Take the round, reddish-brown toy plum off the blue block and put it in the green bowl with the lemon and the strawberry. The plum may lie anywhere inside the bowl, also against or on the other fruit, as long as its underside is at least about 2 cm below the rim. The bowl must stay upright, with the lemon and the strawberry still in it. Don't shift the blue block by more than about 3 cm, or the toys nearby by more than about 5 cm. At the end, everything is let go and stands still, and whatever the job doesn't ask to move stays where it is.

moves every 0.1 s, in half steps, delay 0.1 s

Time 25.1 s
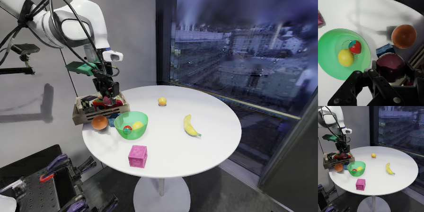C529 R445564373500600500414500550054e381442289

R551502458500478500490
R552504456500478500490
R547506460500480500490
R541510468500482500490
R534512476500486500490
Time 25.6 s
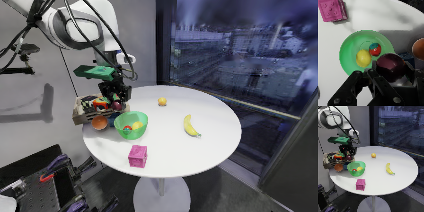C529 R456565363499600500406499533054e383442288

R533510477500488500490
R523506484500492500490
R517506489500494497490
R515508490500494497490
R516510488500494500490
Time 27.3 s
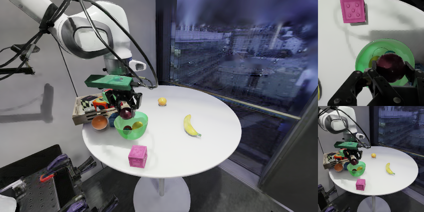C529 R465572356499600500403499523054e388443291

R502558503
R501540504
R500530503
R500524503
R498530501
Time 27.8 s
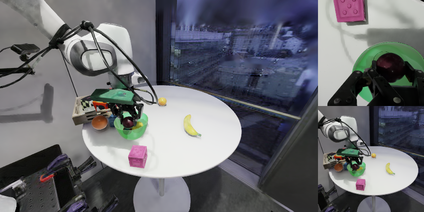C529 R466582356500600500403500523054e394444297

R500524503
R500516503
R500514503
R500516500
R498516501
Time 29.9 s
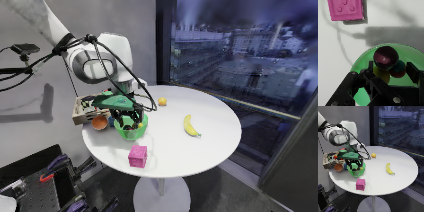C529 R465584356500600501403500523065e394445297

R502430499
R500422497
R499434496
R502450496
R503480498
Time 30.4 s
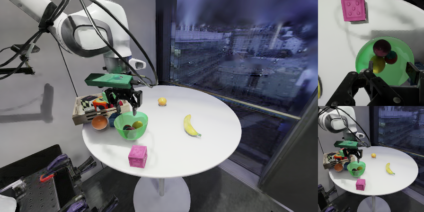C529 R465568356500600501403500523065e387443290

R502494499
hold
hold
hold
hold
hold
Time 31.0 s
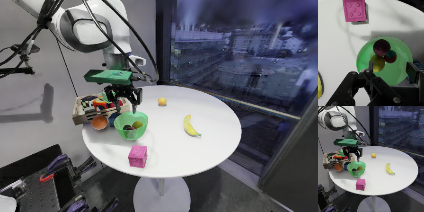C529 R465566356500600500403500523065e386442289

hold
hold
hold
hold
hold
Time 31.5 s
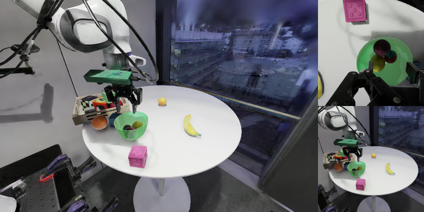C529 R465566356500600500403500523065e386442289

hold
hold
hold
hold
hold
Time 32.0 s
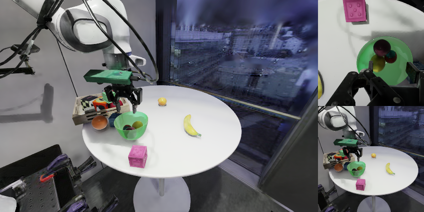C529 R465566356500600500403500523065e386442289

done
